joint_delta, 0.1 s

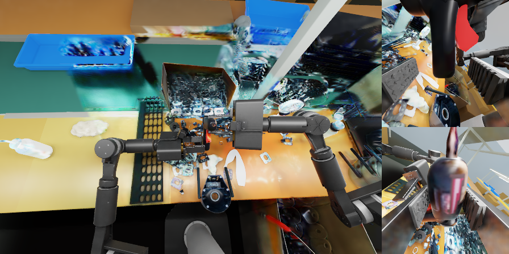R joints -61 80 64 -94 82 65 -84, 511 18 300, 13 96 -23, 87 0 50, 41. L joints -100 -104 98 -98 -75 84 26, 477 50 207, 0 -100 0, -70 0 71, 66. Camera 323 120 735, 38 -7 -92, -5 -100 6

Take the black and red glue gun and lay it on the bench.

R503500500499499502506459 L502522552504486446495494
